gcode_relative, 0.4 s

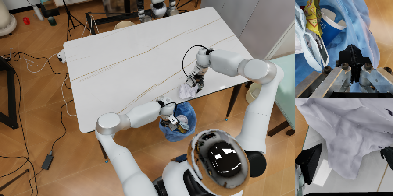R 536 -305 769, -3 6 -100, 92 39 0, 85. L 384 -82 633, -7 -12 -99, -26 96 -10, 4. Camera -30 214 1936, 45 -16 -88, -34 -94 0

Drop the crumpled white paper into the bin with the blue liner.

T1 G91 G1 X-4.1 Y29.6 Z-0.2 A-0.2 B-0.1 C16.4 S84.6
T2 G91 G1 X0.0 Y0.0 Z0.0 A0.0 B0.0 C0.0 S0.0
